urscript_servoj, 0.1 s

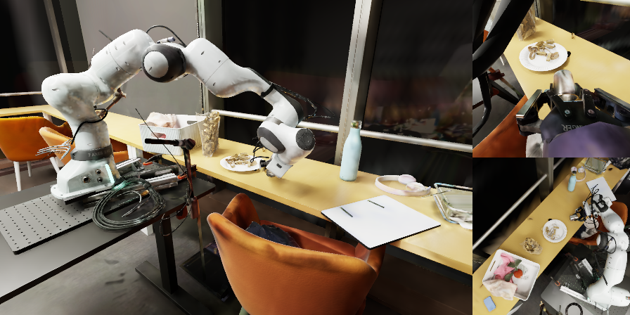R joints -58 60 5 -75 48 105 45, 529 -414 61, 47 66 -59, 82 -57 1, 57. Camera -306 -961 466, 70 62 -34, 66 -75 -1
servoj([-1.0134, 1.0502, 0.0950, -1.3062, 0.8340, 1.8261, 0.7791])
rq_move(92)

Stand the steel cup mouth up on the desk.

servoj([-0.9100, 0.8115, 0.0246, -1.5621, 0.7641, 1.9587, 0.8606])
rq_move(209)
